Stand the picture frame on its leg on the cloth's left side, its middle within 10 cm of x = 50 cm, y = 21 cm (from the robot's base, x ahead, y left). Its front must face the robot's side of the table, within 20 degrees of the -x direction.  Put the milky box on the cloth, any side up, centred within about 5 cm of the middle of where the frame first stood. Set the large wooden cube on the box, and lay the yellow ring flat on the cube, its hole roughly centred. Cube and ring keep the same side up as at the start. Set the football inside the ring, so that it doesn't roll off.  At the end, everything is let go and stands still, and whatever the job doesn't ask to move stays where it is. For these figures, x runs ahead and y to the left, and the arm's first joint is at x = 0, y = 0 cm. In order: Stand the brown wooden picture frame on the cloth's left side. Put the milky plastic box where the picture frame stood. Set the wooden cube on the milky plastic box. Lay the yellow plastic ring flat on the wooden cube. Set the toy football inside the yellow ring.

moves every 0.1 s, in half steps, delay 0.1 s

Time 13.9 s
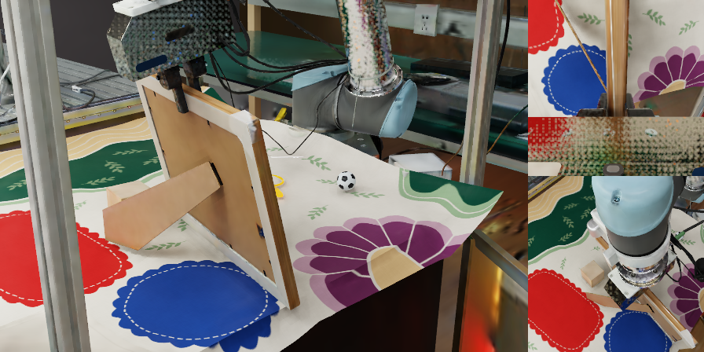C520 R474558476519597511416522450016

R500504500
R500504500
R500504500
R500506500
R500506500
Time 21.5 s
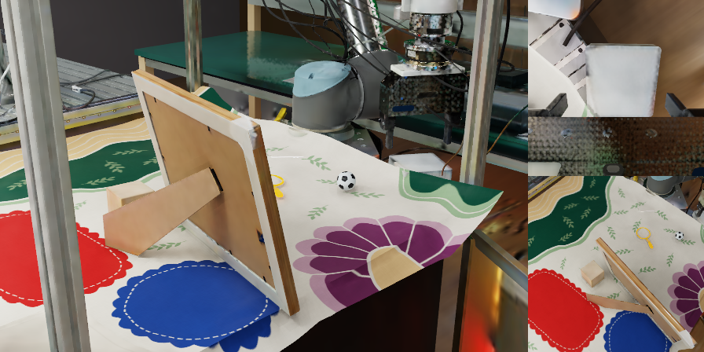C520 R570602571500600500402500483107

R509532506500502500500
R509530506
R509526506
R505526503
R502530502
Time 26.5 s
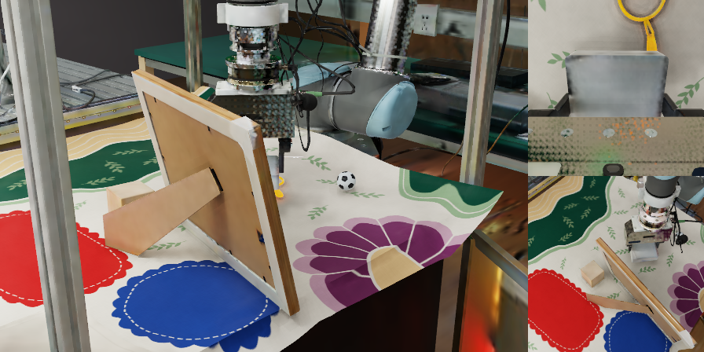C520 R486602535500600500400500501093

R297518568500510500490
R312520583500508500490
R332520591500508500490
R357520595500506500490
R381518592500506500490
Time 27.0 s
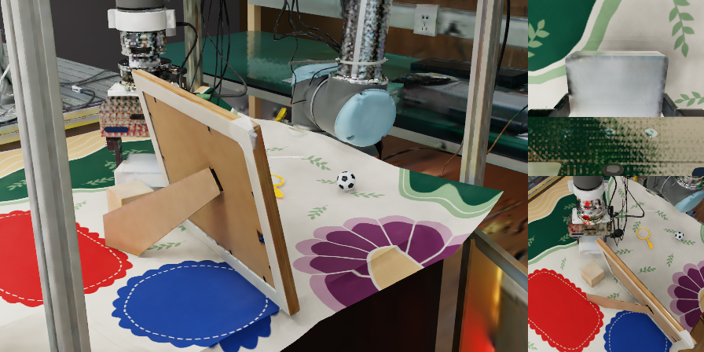C520 R443606552500600500400500507093

R408514581
R434512562500504500490
R461506538
R483504516
R496500503
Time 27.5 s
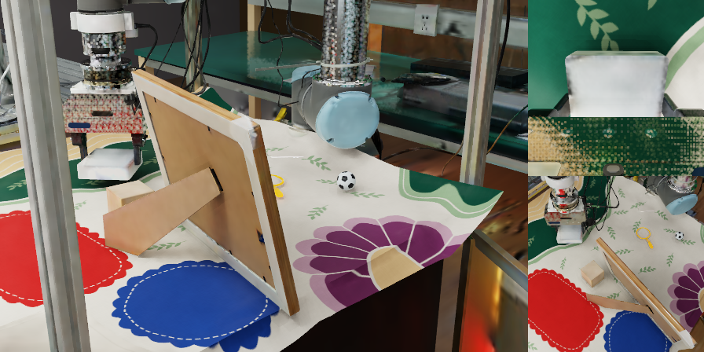C520 R426609566500600500401500510093

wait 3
R500504500
R500506500
R500508500
R500510500
R500510500
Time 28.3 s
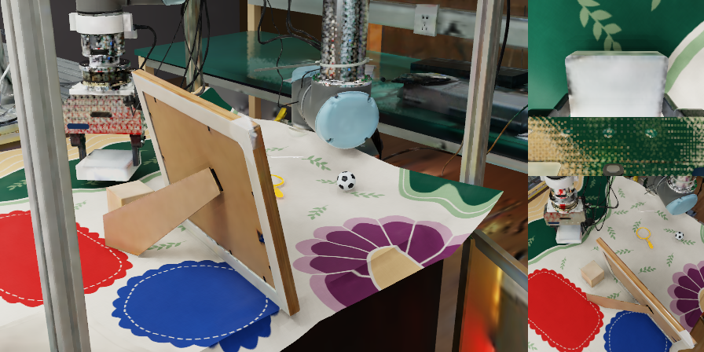C520 R425610567500600500401500510093

R500508500
R502506500
R500506500
R500508500
R500508500
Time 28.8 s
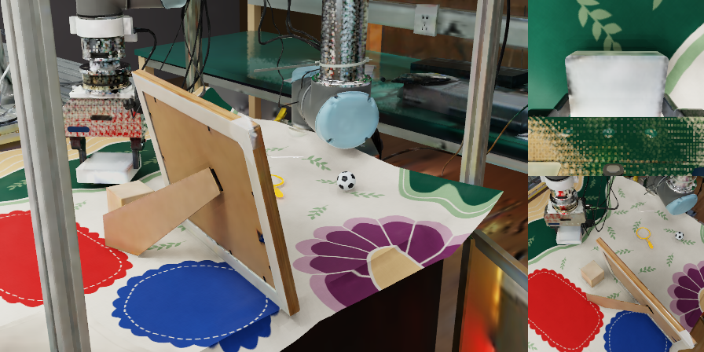C520 R425611567500600500401500510093

R502508500
R500506500
R500506500
R500506500
R500508500
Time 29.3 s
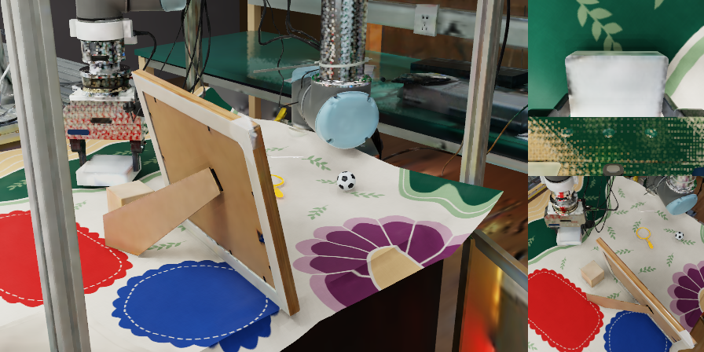C520 R425613567500600500401500510093

R500506500
R500504500
hold
hold
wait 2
R500500500500500500515
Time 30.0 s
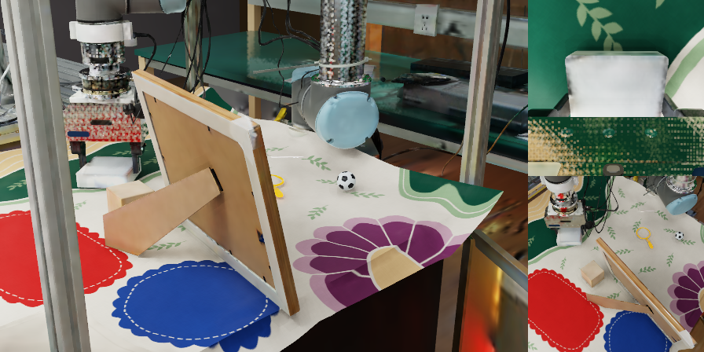C520 R425613567500600500401500510093

R502500500500500500515
R502500500500500500513
hold
hold
hold
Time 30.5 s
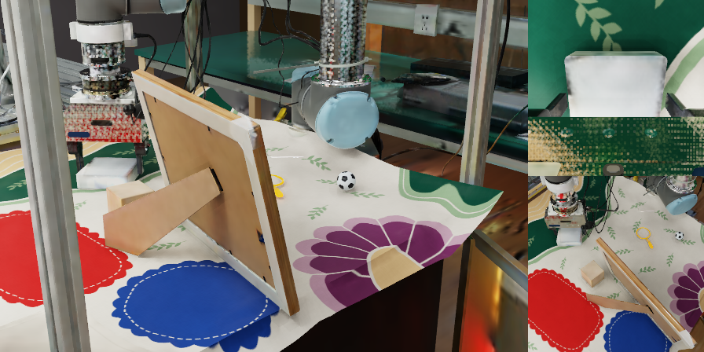C520 R425614567500600500401500510107

hold
R500488500
R500476500
R500466500
R498472500
R498472500500500500480
R500472500500500500480
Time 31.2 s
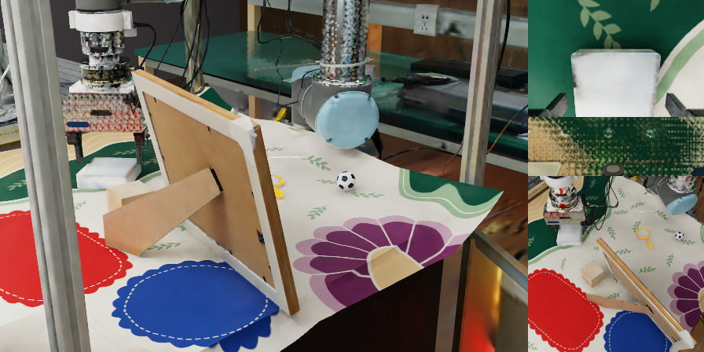C520 R425609567500600500401500510102

R500478500500500500490
R500490500
hold
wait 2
R502498487498494498500
R509494451491478496500
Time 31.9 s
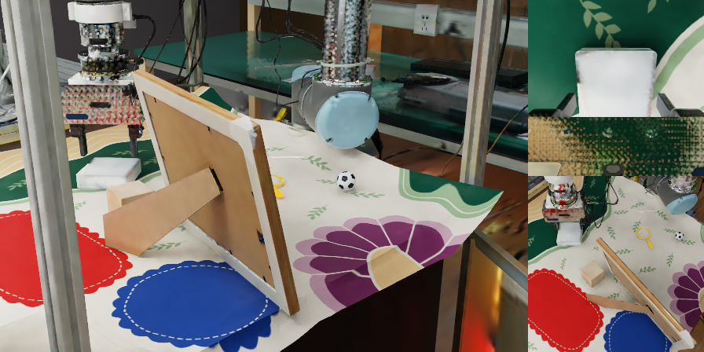C520 R425605567500600500401500510088

R522486402482458493500
R537478363476442490500
R551472340472432491500
R560466336470430492500
R565466349470436494500
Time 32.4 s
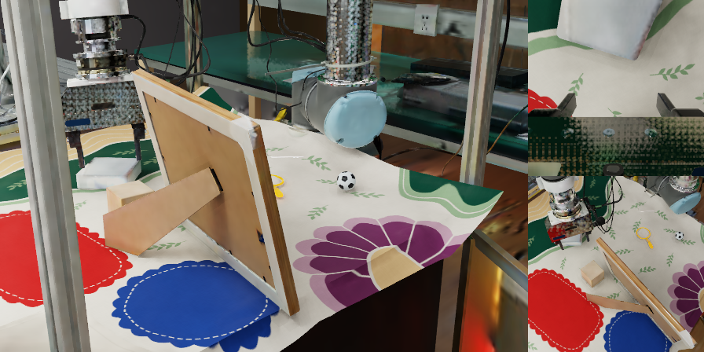C520 R432601540508599485404504471088

R558468379475448495500
R540480423483466497500
R518490466492484500500
R505500493
hold
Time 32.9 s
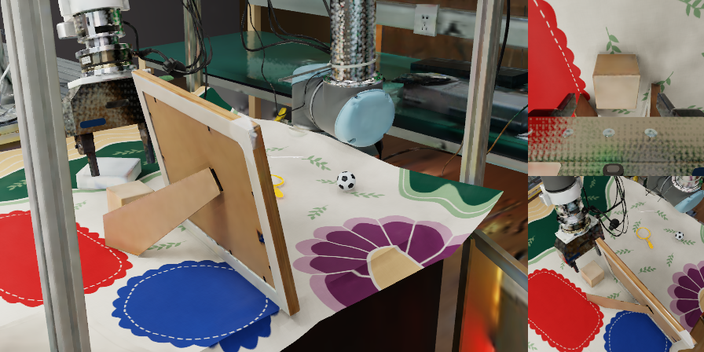C520 R442595520517595474418500443088

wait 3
R502512498
R505522493
R506532491
R506532491
R507532493
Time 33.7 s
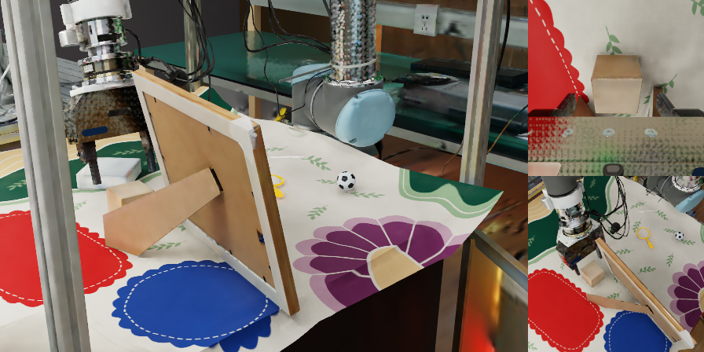C520 R442599519517595474418499443088

R507530493
R507528493
R505524493
R505522495
R505520495
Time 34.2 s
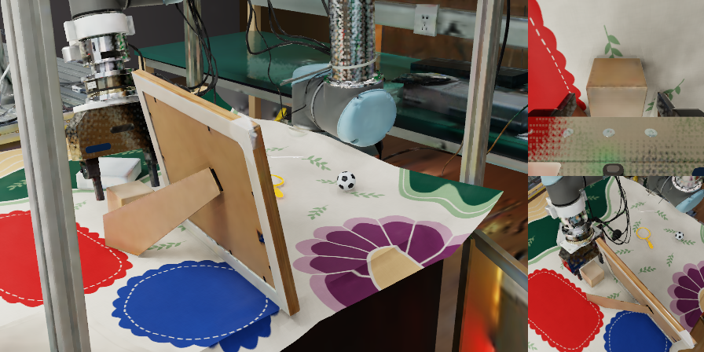C520 R443605517517595474418499443088

R504516497
R502510498
R502508498
R502506498502500498460
R502504500502500498460
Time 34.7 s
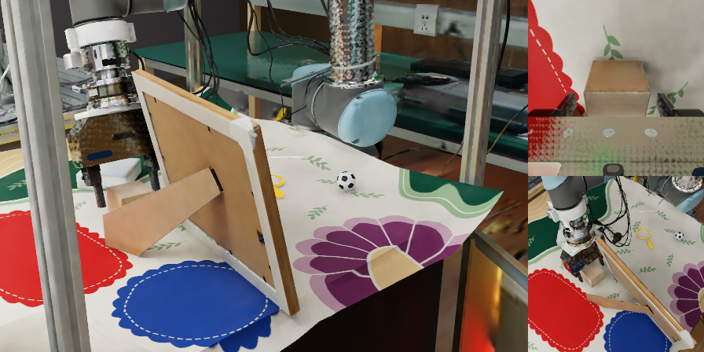C520 R444607516517595474418499443080

R500502500500500498460
R500502500500500500460
R500502500500500500460
R500502502500500500460
R500494502
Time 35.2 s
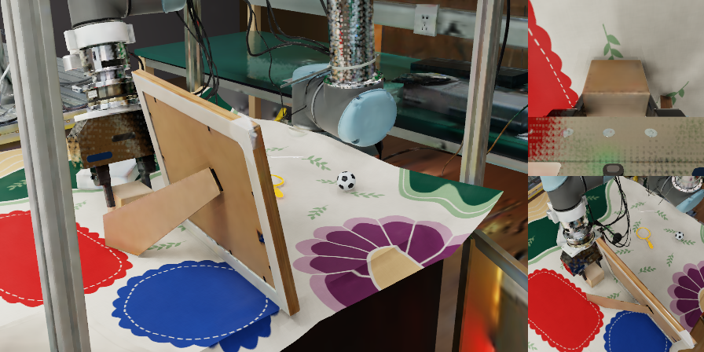C520 R444608516518595474418500443058

R500486502
R500474500
R498466500
R498466500
R500480500
R498492500
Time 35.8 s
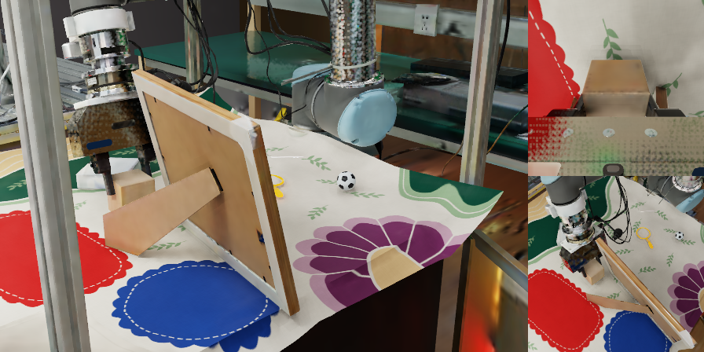C520 R444602516518595474418500443058

hold
hold
R486494521500504500490
R452484577502512500490
R417474650502522500490
R404468708502530500490
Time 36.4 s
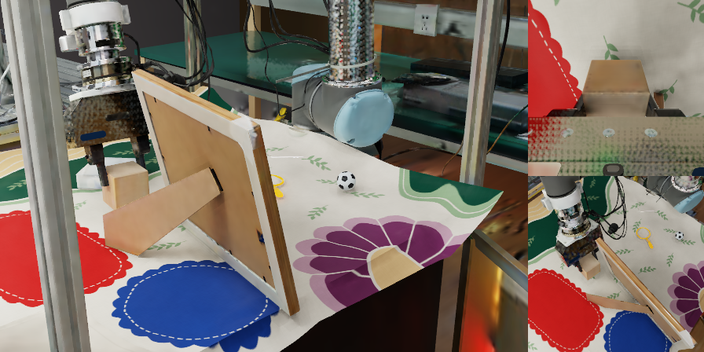C520 R441601521517595474416500445058

R419466723500534500490
R448470697500530500490
R473480636500520500490
R491492561500508500490
R499500515
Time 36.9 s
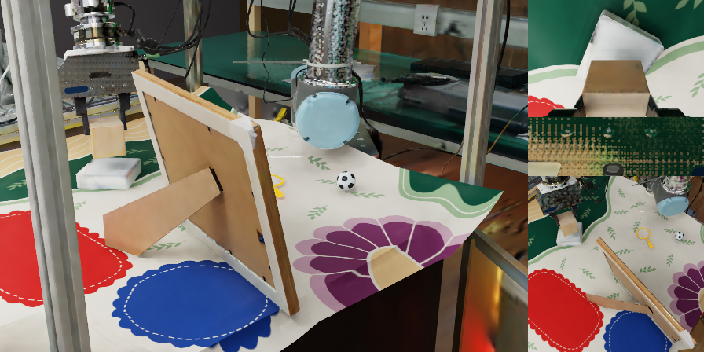C520 R425594565511595471406500466058

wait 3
R500506500
R500510502
R500514502
R500514502
R500514500
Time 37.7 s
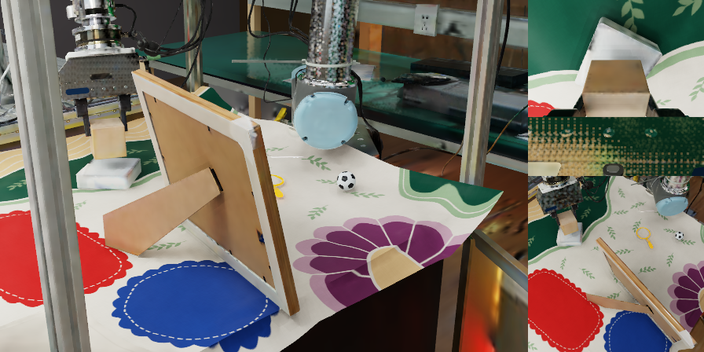C520 R425595566511595471406500466058

R500512500
R500512500
R500510502
R500510502
R500508500
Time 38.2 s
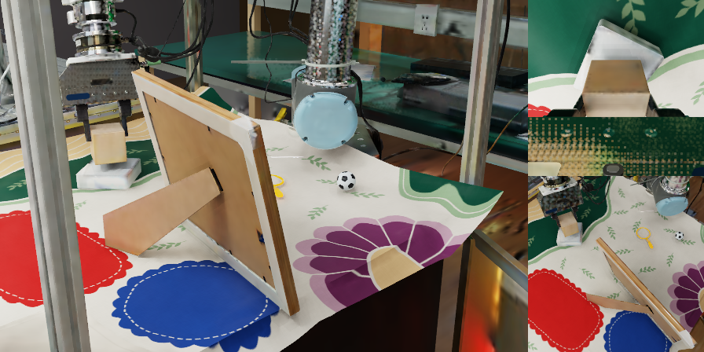C520 R425598566511595471406500466058

R498508500
R498508500
R500508502
R500508502
R500506502
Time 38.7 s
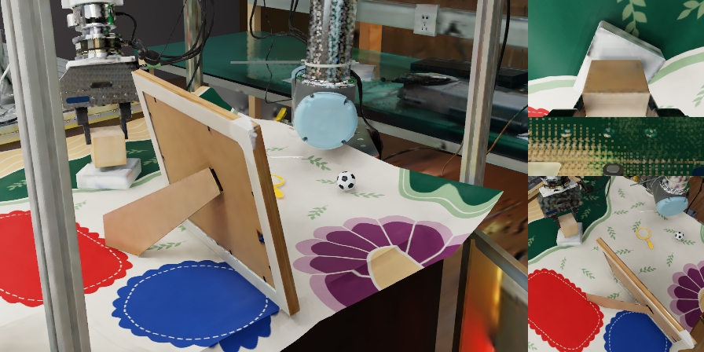C520 R425599566511595471406500466058

R500506500
R500508500
R500508500
R500508500
R500506500
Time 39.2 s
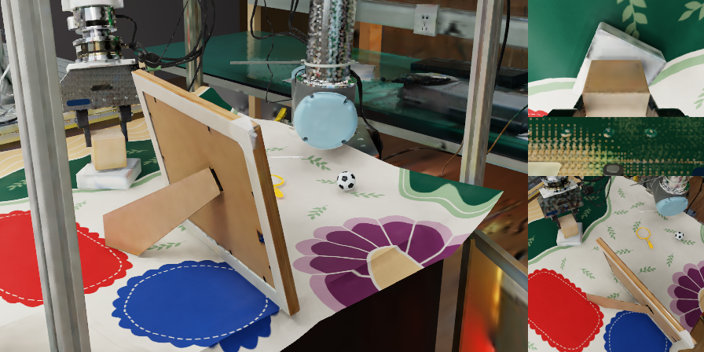C520 R425600567511595471406500466058

R500506500
hold
hold
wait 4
R500500500500500500522
R500500500500500500522
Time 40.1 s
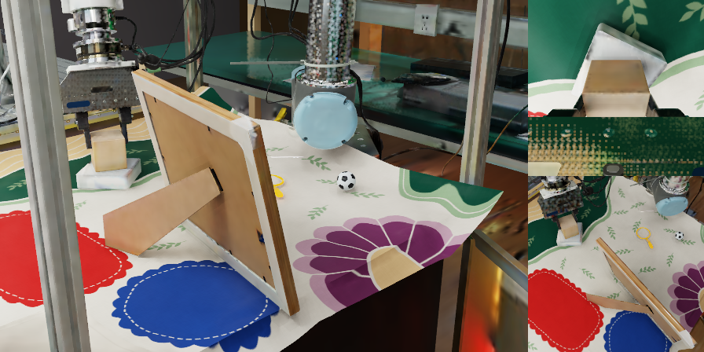C520 R425601567511595471406500466060

R500500500500500500518
hold
hold
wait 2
R499488504
R498478509
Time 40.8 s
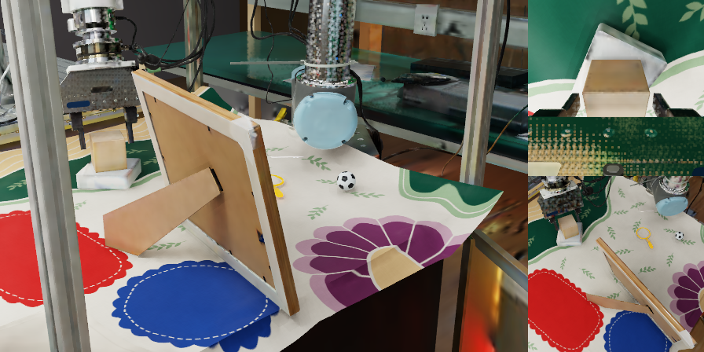C520 R425601567511595471406500466079

R496468511
R496466511
R496466511
R496470509
R494472509
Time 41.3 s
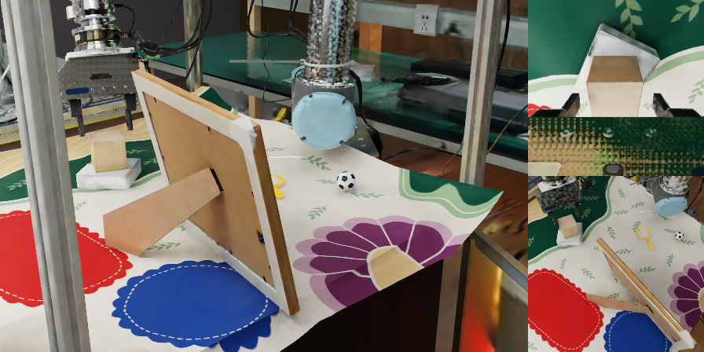C520 R424595568511595471406501466079

R494470509
R494466511
R496466511
R498478509
R499488504
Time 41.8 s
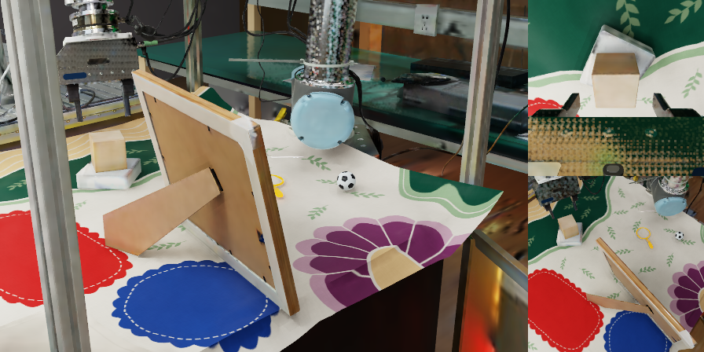C520 R424588570511595471406501466079

R498496502
hold
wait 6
R513502491
R552506472506500499500
R606516445514500497500
